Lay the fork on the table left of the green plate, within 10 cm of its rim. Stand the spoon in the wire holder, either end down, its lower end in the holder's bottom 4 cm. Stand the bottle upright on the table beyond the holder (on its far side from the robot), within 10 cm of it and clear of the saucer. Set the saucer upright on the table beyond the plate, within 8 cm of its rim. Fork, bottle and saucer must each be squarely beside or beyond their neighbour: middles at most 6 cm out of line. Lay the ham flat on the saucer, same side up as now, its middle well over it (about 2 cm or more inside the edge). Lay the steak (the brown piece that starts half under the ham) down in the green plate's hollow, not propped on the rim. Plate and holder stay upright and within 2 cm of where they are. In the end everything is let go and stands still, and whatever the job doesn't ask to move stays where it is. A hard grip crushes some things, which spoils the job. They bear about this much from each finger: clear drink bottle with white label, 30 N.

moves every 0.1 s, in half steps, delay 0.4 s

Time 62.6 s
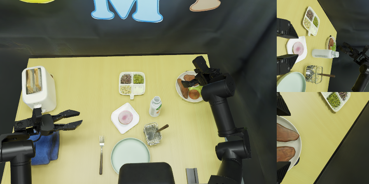C564 R570771406465581547574493566098e593728293 L428747336583542537541500409037e388743233

R524518500
R518514499500504502500
R520514502
R522516502500504502500
R518514501
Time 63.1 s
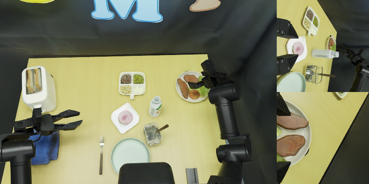C564 R580778408467580550579494561098e594730291 L428747336583542537541500409037e388743233

R516512501
R514510501500502500500
R516508501
R514508501502504502500
R510508499
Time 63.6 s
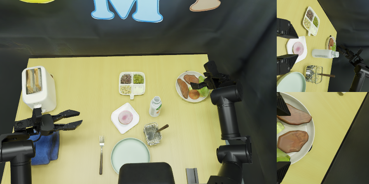C564 R584781409467579551580495560098e595730290 L428747336583542537541500409037e388743233

R504506498
hold
hold
hold
hold
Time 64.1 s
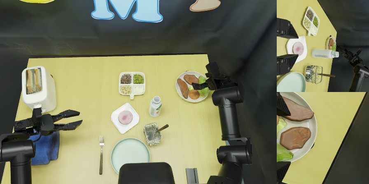C564 R586783409468578553582495558098e595731290 L428747336583542537541500409037e388743233

R495512508500498500495
R491522515500498500495
R482536525498498500486
R478542530498498498488
R477542532500500498485
R480540530500500500490
R484536525500500500494
R486530523
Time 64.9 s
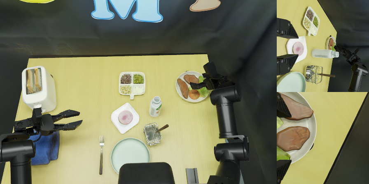C564 R583790413467579552581495559088e590729294 L428747336583542537541500409037e388743233

R493514513500500500467
R496502504498500500467
R502496502500500500473
R500498500500498500473
R500498502500498500473
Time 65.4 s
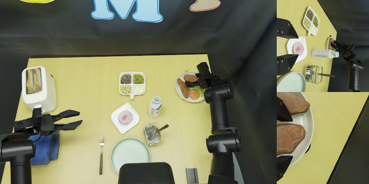C564 R579798419467578552581495559073e583725301 L428747336583542537541500409037e388743233

R500484500
R498472500
R496456500
R496450496
R488434495
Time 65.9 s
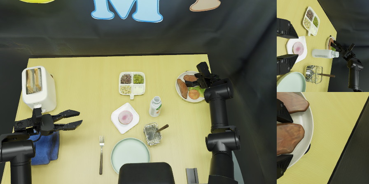C564 R579797419467579552581496559073e583724301 L428747336583542537541500409037e388743233

R483426491
R488452495
R498484500
R504504498
R504502498
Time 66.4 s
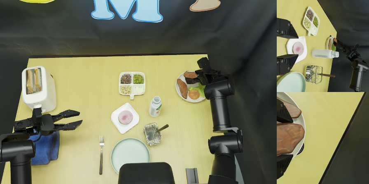C564 R577785418467579551581496559073e586726299 L428747336583542537541500409037e388743233

R504502498
R502502498
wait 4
R484498495
R469496491500496498490
R445492488500492498490
R429492482500490500490
R421490482500490500490
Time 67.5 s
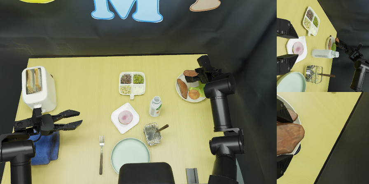C564 R575781417467579552581495559073e586727298 L428747336583542537541500409037e388743233

R425492480500490500490
R425490482500490500490
R425492480500490500490
R423490482500490500490
R423490480500490500490
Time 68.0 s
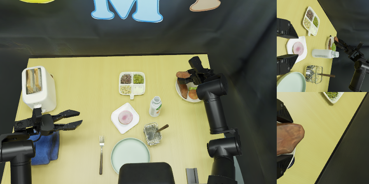C564 R560779413464579549576495564073e584730297 L428747336583542537541500409037e388743233

R425490480500488500490
R425490480500488500490
R427490482498490500490
R423488482500490500490
R423484484500490498490
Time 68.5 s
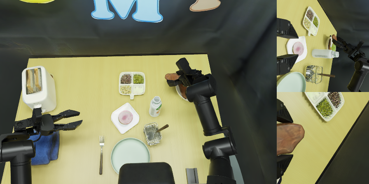C564 R543776408460579546571495570073e580732297 L428747336583542537541500409037e388743233

R425484482500490498490
R425484484502490500490
R425484484502490500490
R425486482500490500490
R425484484500490500490
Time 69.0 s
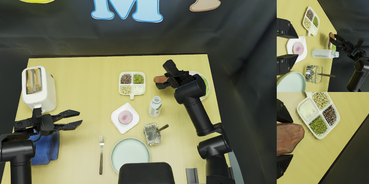C564 R526775403458581541565495576073e574733298 L428747336583542537541500409037e388743233

R425482484500490500490
R425484482502490500490
R427484482502490500490
R427486480500490500490e477484514
R428486478500490498490e479482516
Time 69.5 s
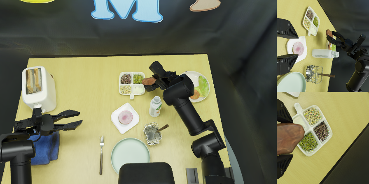C564 R511773399455581538559495580073e568733300 L428747336583542537541500409037e388743233

R432486476500488498490
R432488469500486500490
R435492463500486500490
R437494455500484500490
R440494449500482500490
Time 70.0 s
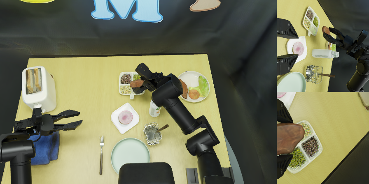C564 R492770393452581533552495586073e562730302 L428747336583542537541500409037e388743233

R452498442498482498490
R457502434498482498490e512498501
R467506431498480498490e522502498
R483504436500480498490
R489506433500482500490
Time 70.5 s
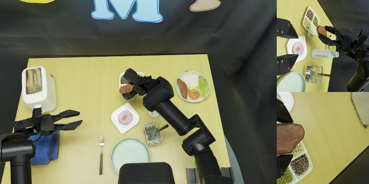C564 R480769383449582527541495591073e559730302 L428747336583542537541500409037e388743233

R494514427498482498490
R502516426498480498490
R506514426500480498490
R510516429498482500490
R508516424498482500490
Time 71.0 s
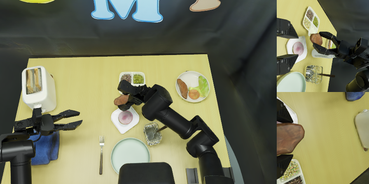C564 R474771365447583517524496597073e564732300 L428747336583542537541500409037e388743233

R512516427498482498490
R510516425498480498490e541502485
R512516429498482500490
R514516431500482500490
R512516427498482498490
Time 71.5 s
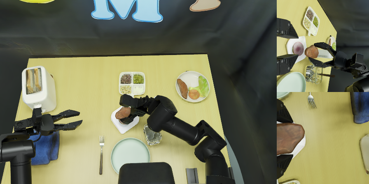C564 R476774349446583508510497599073e573735297 L428747336583542537541500409037e388743233

R510516425498482498490
R510516427498482500490
R512516427498482500490
R512516427498482498490
R512516425498480498490
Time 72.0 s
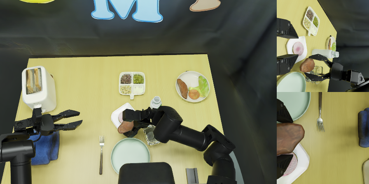C564 R479778330446584498493498600073e582736292 L428747336583542537541500409037e388743233

R512518427498482500490
R512522429498484500490
R509530435498488498490
R506534444500492498490
R503526460500494500490
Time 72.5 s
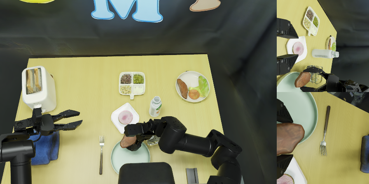C564 R482782314448585490479499598073e589737288 L428747336583542537541500409037e388743233

R501524468
R500524476
R500524476
R500518480
R499514486
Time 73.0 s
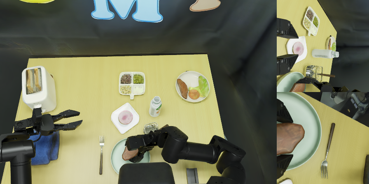C564 R484789301449585485472499596073e593739283 L428747336583542537541500409037e388743233

R499510488
R500512494
R500514496
R500516498
R500514500
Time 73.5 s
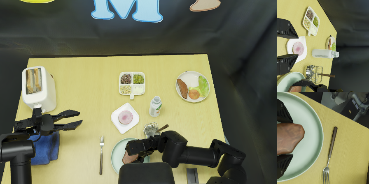C564 R484793297450585485471500596073e594740280 L428747336583542537541500409037e388743233

R500508500500500500516
R500504500500500500516
R498502500500500500515
R500502500500500500507
hold
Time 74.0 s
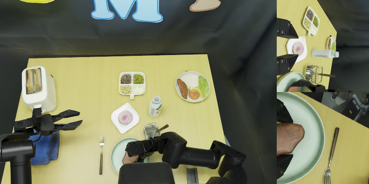C564 R484796297449585485471500596073e595740279 L428747336583542537541500409037e388743233

hold
hold
hold
hold
hold
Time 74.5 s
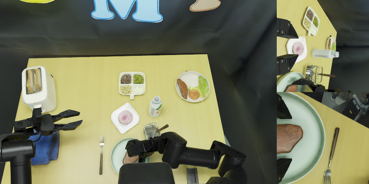C564 R484796297449585485471500596088e595740280 L428747336583542537541500409037e388743233

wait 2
R502478504
R505456508
R505424516
R507410519
R506400521
R504400520
R501436516
R497472510
R498494500
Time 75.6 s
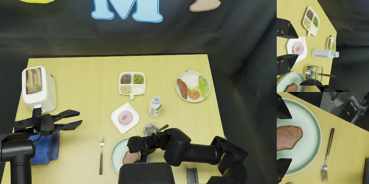C564 R487781299450585484471502596088e595737284 L428747336583542537541500409037e388743233

R498494498
R498494498
R498496500
hold
hold
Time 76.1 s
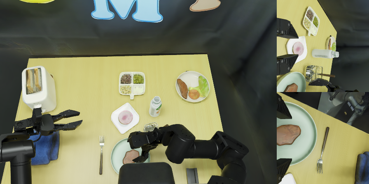C564 R487773301450585485471500596088e594734288 L428747336583542537541500409037e388743233

hold
hold
hold
hold
hold
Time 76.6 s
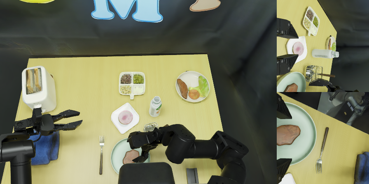C564 R487772301449585485471500596088e593734288 L428747336583542537541500409037e388743233

hold
hold
hold
hold
hold
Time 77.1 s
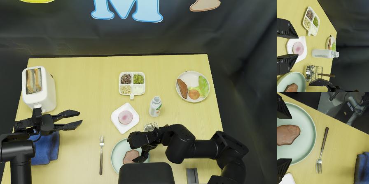C564 R487772301449585485471500596088e593734288 L428747336583542537541500409037e388743233

hold
hold
hold
hold
hold
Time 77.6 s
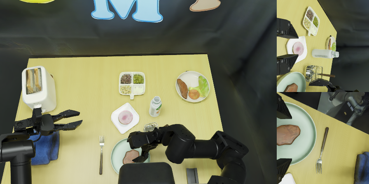C564 R487772301449585485471500596088e593734288 L428747336583542537541500409037e388743233

done
